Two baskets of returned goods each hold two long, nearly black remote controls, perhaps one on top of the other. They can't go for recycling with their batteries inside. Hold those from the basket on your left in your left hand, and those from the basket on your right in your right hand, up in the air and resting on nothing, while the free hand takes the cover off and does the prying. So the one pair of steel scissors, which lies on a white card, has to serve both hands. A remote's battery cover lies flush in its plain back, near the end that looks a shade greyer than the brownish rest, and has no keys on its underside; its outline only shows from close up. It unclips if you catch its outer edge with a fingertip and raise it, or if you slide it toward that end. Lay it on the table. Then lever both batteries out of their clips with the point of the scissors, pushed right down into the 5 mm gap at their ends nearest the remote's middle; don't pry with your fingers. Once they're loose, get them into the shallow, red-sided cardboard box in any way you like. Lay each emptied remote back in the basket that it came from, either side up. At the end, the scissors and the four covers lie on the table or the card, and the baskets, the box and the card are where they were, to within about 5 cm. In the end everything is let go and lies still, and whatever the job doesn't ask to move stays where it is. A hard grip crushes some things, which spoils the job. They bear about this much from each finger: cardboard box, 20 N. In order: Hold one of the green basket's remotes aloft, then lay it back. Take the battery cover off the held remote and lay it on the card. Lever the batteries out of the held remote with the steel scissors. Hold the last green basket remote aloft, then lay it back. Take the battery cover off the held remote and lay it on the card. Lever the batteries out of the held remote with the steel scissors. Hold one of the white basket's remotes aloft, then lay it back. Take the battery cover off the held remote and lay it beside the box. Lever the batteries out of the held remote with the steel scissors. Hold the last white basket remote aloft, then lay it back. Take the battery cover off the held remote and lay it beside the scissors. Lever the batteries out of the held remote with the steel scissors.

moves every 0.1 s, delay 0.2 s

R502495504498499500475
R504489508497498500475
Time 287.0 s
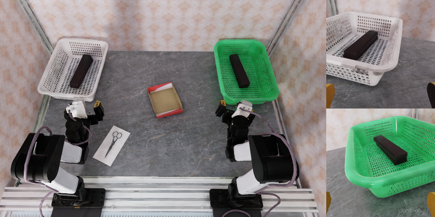C561 R581717378522522595596514475096 L419715379490517598599491512097

R509473519494495499487
R512454531492493498500
R514453540488490497500
R513467539481486497500
R512497536475485497500
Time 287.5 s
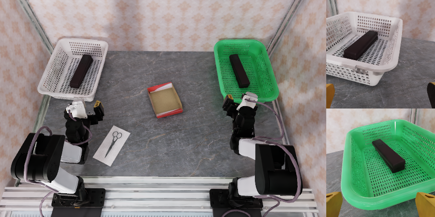C561 R585707385520525595596513476072 L419715379490517598599491512097

R511515534472484497500
R504525524475486498500
R505524523478486498500
R508517526480486498500
R510509528484488498500
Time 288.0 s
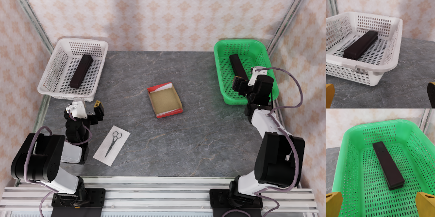C561 R592702400510545589599506486072 L419715379490517598599491512097

R512509529485488498500
R510512526484487498500
R510513525485488498500
R509514521485489498500
R507513514487490499500
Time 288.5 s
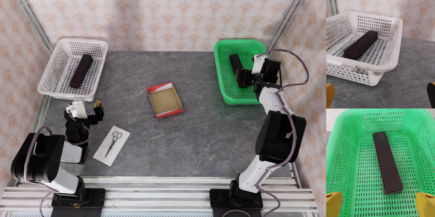C561 R599707415500563578600501499072 L419715379490517598599491512097

R506511512489491499500
R505509509490493500500
R504508507492494500500
R503506506493495500500
R503506505494495500500
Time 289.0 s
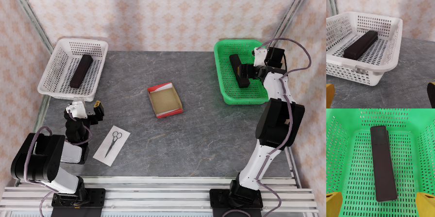C561 R602710421496571570600500506072 L419715379490517598599491512097

R504505506494496501500
R505504507495496501500
R504504506495496501500
R503503503496497501500
R501503500497497501500
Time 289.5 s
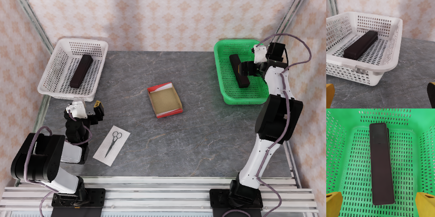C561 R603712424494575566599499510072 L419715379490517598599491512097

R500502499498498501500
hold
hold
hold
hold
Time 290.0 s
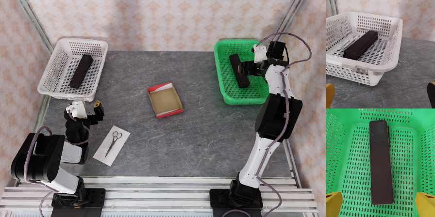C561 R603712424493577564599500511072 L419715379490517598599491512097

hold
hold
hold
hold
hold
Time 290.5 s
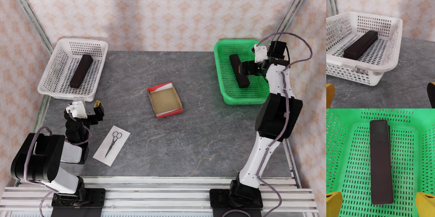C561 R603712424492577563599501513072 L419715379490517598599491512097

hold
R500504504
R500509508
R499520518
R498527526500499500500
R497523525
R497523526
R494522529503499499500
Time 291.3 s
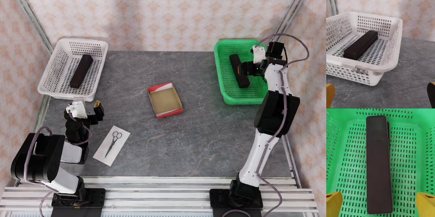C561 R605722429491579561599502512072 L419715379490517598599491512097

R494515528504499499500
R493518527504499499500
R494519522503500499500
R495512520504500499500
R495512517504501499500
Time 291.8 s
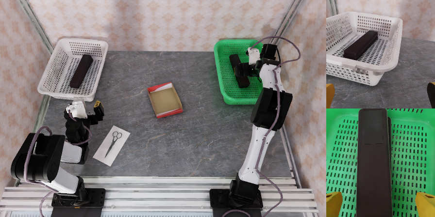C561 R604732436490580560599502514072 L419715379490517598599491512097

R495511515504501499500
R496509515504501499500
R496509514504501499500
R496508513504501499500
R496506512504501499500
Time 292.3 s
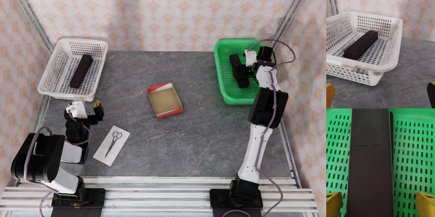C561 R604738439489580560599502515072 L419715379490517598599491512097

R496505512504501499500
R496504511504502499500
R496503511504502499500
R496503511503502499500
R496504510503502499500
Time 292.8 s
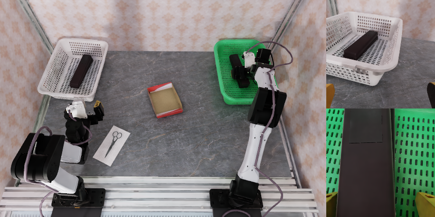C561 R604742440489579560599502515072 L419715379490517598599491512097

R496503509502502499500
R496502507
R496502506
R496502505
R497502505
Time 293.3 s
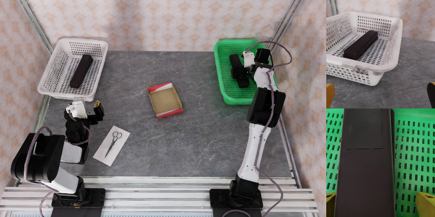C561 R604742442489578561599502515072 L419715379490517598599491512097

R497502504
R500502503
R502502501
R503502500
R503502499
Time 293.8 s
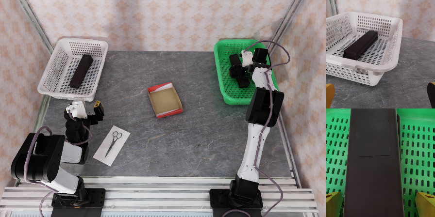C561 R602742443490578562599502515072 L419715379490517598599491512097

R502502499
R501501499
R501501498
R501501498
R501501498
R501501499
R500501498
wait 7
R499501499500499500460
R499501498500499500460
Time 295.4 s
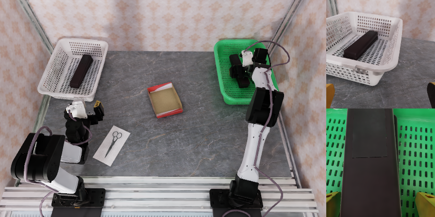C561 R602742443491577563599501514072 L419715379490517598599491512097

R499502498499500500460
R498501498499499501460
R499501498499500501460
R499501498499500501460
R498501498
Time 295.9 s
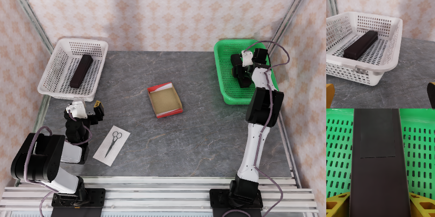C561 R603742444491577563599500514047 L419715379490517598599491512097

R498501498
R497498497
R495494496498501501490
R489488493498503501490
R485482489497506501490
R479483487497508500490
R477483490498508499490
R479485492498508499490
R485485497500506500490
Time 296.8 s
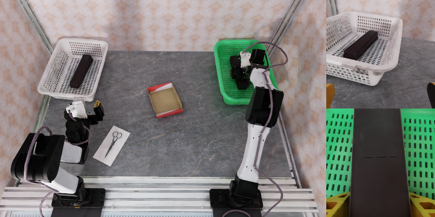C561 R599742440494579561600501509047 L419715379490517598599491512097

R490487498501505500490
R492490499501504500490
R491492499501504500490
R490494499501504500490
R491497499501503500490
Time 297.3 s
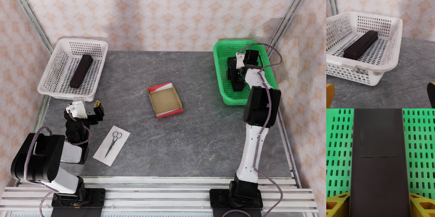C561 R595742438497581559600500504047 L419715379490517598599491512097

R492500500
R492500500
R492499500
R492499500
R493499500
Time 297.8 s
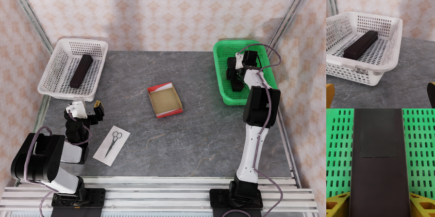C561 R595742438499580560600500502047 L419715379490517598599491512097

R492499500
R492499500
R492499500
R492500500
R492499500
R492500500499501500514
R493499500499501500513
R492499500499501500511
R497499500
hold
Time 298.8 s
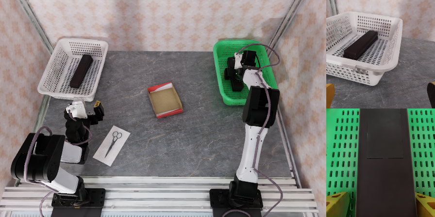C561 R593742438500580560600500501058 L419715379490517598599491512097

hold
R499499499
R499498499501500501500
R499495498504500501500
R499493495506499501500
R499490492510500501500
R500485492513499500500
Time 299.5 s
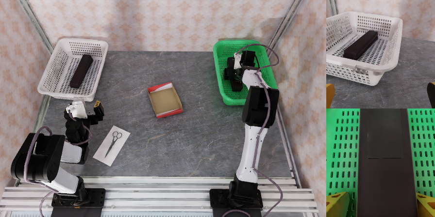C561 R593742438500579561600500500058 L419715379490517598599491512097

R501484496513499500500
R502483501513499500500
R503483506511499500500
R503483507509498500500
R503483507507498500500
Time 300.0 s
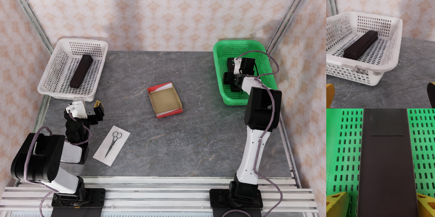C561 R592742433501575567600500499058 L419715379490517598599491512097

R503484507507498500500
R503484507507498500500
R503484507507498500500
R502484507506498500500
R501484507506498500500
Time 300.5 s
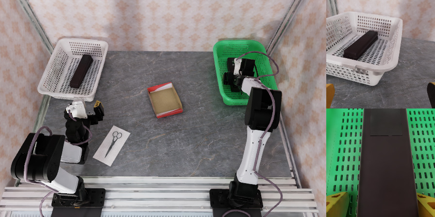C561 R592742432501574568600500499058 L419715379490517598599491512097

R500485507505498500500
R501485507505499500500
R502486507505499499500
R503487506504500499500
R504490505503500499500
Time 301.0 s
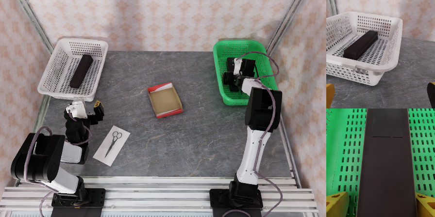C561 R591741433498572569600501501058 L419715379490517598599491512097

R504496502
R504501501
R503502500
R503502500
R502501500
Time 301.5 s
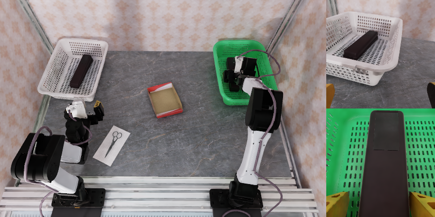C561 R591738434498570572600501502058 L419715379490517598599491512097

R502502500
R502502500
R501502500
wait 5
R500502500
R500503499
R500503499
R500504498
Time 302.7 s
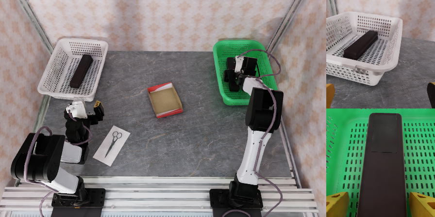C561 R592737435498569572600501502058 L419715379490517598599491512097

R500504498
R500504498499500500460
R500504499499500500460
R499504498499500500460
R499504499499500500460
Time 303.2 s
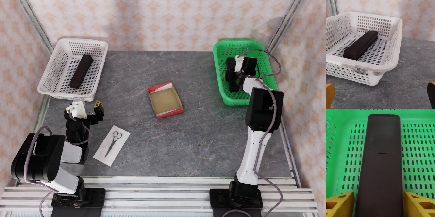C561 R592737435498569572600501502047 L419715379490517598599491512097

R499504499499500500460
R499504499
R499504499
R499496499 L504498500498501498495
R499488499 L507495501496502497495
R499474499 L513490502494503494500
R499459499 L519483505492504491500
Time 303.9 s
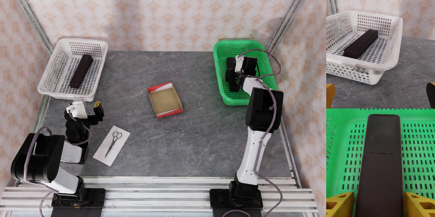C561 R592737435498569572600501502047 L419716378490519598599491512094

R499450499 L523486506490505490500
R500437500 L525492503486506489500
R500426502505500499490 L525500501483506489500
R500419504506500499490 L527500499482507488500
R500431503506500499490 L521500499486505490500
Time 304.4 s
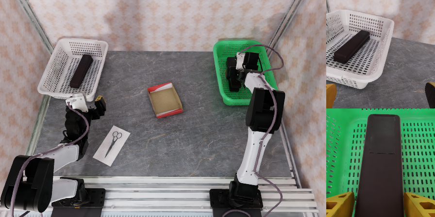C561 R592732434498574567600502501047 L425708380495525597598484509093

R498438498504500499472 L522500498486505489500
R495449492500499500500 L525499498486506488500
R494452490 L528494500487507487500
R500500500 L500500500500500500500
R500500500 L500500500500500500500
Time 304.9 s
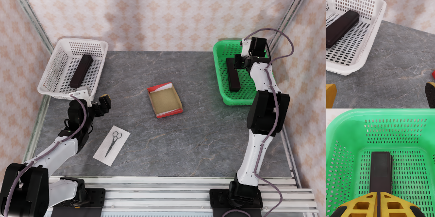C561 R592711436498571571600501502000 L432708381504542591596474508093

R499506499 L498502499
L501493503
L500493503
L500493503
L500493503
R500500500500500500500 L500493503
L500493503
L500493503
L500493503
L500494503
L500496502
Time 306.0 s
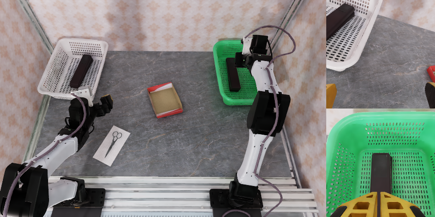C561 R592710436498571570600501502000 L434709380506544590596473507093

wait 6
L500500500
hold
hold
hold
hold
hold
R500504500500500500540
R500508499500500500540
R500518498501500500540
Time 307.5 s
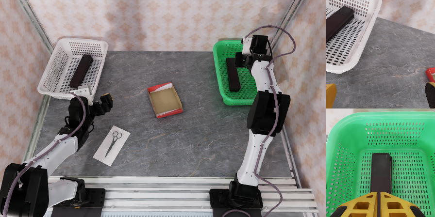C561 R592710436498571570600501502007 L434707381506543590596472506093

R501527497502501500521
R502532497503501499513
R503527500506501499500
R503521504508501498500
R504518506509501498500
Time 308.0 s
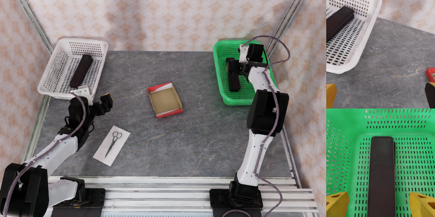C561 R591722433498574568600502502059 L434707381506543590596472507093

R504509507508501498500
R504510507507501499500
R504512506505501499500
R504517504503501499500
R504517502
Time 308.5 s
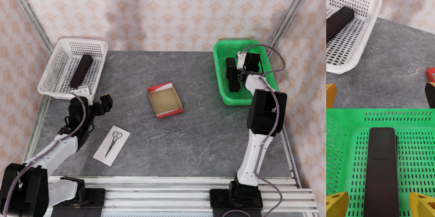C561 R592729433498569572600500502059 L434707381506543590596472507093

R503520501
R503521500
R503522500
R503523499
R503521499
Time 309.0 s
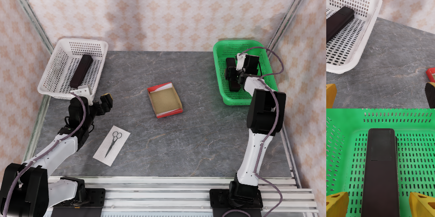C561 R592731434499567574600500502059 L434707381506543590596472507093

R503520499
R503519499
R503518499
R503516498
R503515498
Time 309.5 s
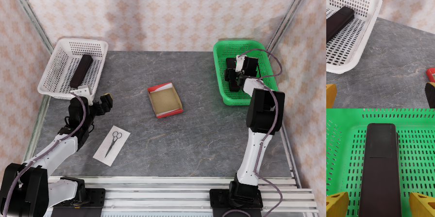C561 R592734434499567575600500502059 L434707381506543590596472507093

R503514498
R503514498
R503514498
R503513497
R503509498
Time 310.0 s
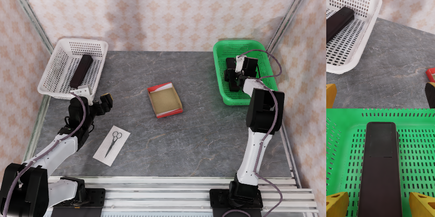C561 R592735434499567575600500502059 L434707381506543590596472507093

R503503499
R502498501
R501498501
hold
hold
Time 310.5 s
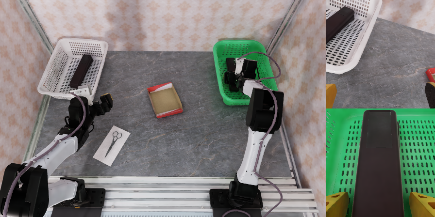C561 R592738433499568573600500501059 L434707381506543590596472507093

R500496502501500500500
R501494504503500500500
R500494504
R500495504
R500497502
R500498501
hold
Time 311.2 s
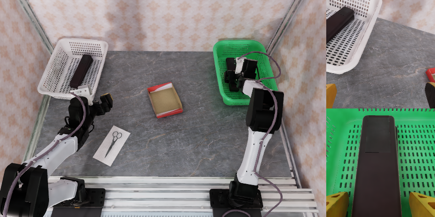C561 R593737434500566575600499501059 L434707381506543590596472507093

hold
R500499500500500500460
R500499500500500500460
R500499500500500500460
R499499500500500500460
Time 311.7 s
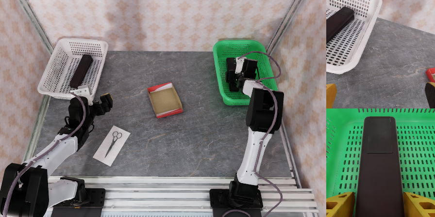C561 R593737434500566575600499501046 L434707381506543590596472507093

R499499500500500500460
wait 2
R499491500
R499484500
R500469500
R499455500
R499443500
R500430501
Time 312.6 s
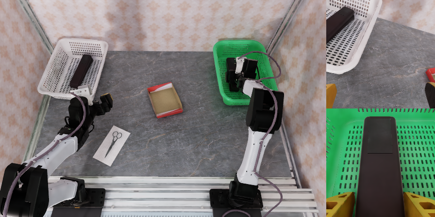C561 R593737434500567574600499501047 L434707381506543590596472507093

R500419504504500499490
R500428505506500499490
R500428503506500499490
R499443500504500499490
R498439499503499500490 L503500500498501499500
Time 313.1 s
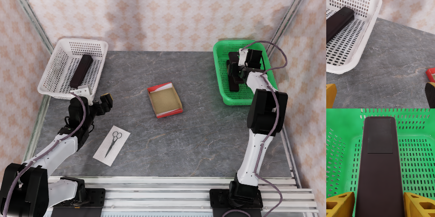C561 R593724434499569573600500501047 L434707381506543590596472507093

R496429498504499500490 L505498500497501498500
R495422497505498500490 L507498501496502497500
R486420491505495501490 L516494501491504493500
R477423484504492503490 L526492501487506489500
R476437483503492503490 L525496500486506489500
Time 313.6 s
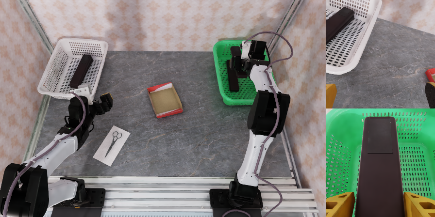C561 R593713435499570571600500501047 L434706382506543590596472507093

R468450478502489505490 L529504496483507487500
R458459474502486506490 L530513493480508487500
R452463472501484507490 L532513492479508486500
R448469469500482508490 L533512492480509486500
R447473468500481509490 L533513492480508486500
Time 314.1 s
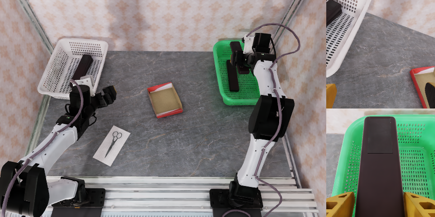C561 R588702429493571570600504506047 L441701384515550585593463506093

R447478465499481509490 L533515491480508486500
R457479471500484508490 L527514490483507488500
R457477471501484508490 L527514490483507488500
R455477470501483508490 L529515491483507487500
R450478465500482509490 L532515493482508486500
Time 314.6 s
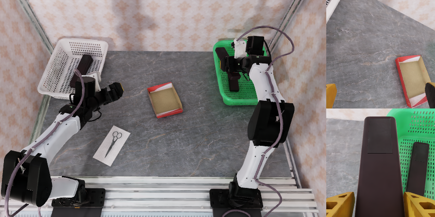C561 R573701420477574564597513520047 L449703385527560575588453506093

R457476472502484508490 L527513491484507488500
R457479471501484509490 L528513490484507488500
R457483469501483509490 L530513490483507487500
R453487465500482510490 L533514491482508486500
R459484471501484508490 L527512490484507489500
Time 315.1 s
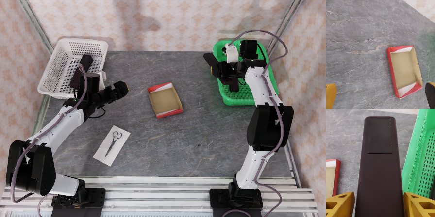C561 R561702411463574556592521533047 L457706386539565565582443508093

R458484472502484509490 L527511489484507488500
R459486471502484509490 L529510489483507487500
R454490467501483510490 L532512490482508486500
R461485476504485509490 L527511489484507489500
R461485478505485510490 L527510487483507488500
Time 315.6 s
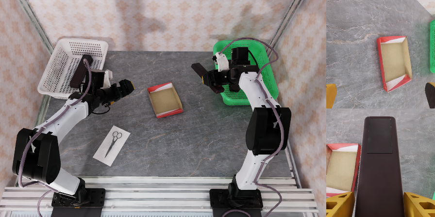C561 R550707403452575546586529542047 L464709387549567555576436510093

R461486477505485511490 L529508487482508488500
R457489473505483512490 L532508489481508486500
R461485478505485511490 L527509487483507489500
R461485478505485511490 L526509485482507488500
R460485478505485511490 L528507485481508488500
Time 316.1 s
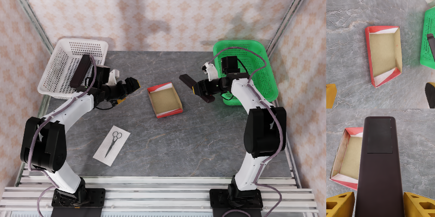C561 R539714394442573536578537550047 L472711388559567544569429514093

R456491473504483512490 L531505487480508486500
R463488477504485511490 L527505485482507489500
R463488478504485512490 L527506484481507489500
R462490478503485513490 L528506485481507489500
R459495474502484513490 L530507487480508488500
